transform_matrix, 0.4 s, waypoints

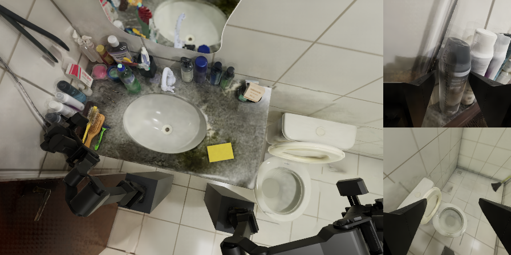R 158 -512 280, 35 -67 -66, -88 -47 1, 86. L 213 574 106, 52 82 -26, 85 -53 2, 52. Camera 148 9 927, 19 4 -98, 22 -98 0
right matrix: 0.314 -0.883 0.349 0.158 -0.575 -0.469 -0.670 -0.512 0.756 0.009 -0.655 0.280; gripper: 0.086
left matrix: 0.122 0.846 0.518 0.213 0.226 -0.532 0.816 0.574 0.967 0.018 -0.256 0.106; gripper: 0.052

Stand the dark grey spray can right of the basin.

right matrix: 0.314 -0.883 0.349 0.158 -0.575 -0.469 -0.670 -0.512 0.755 0.009 -0.655 0.280
left matrix: 0.129 0.845 0.519 0.214 0.236 -0.535 0.811 0.573 0.963 0.018 -0.268 0.100; gripper: 0.054
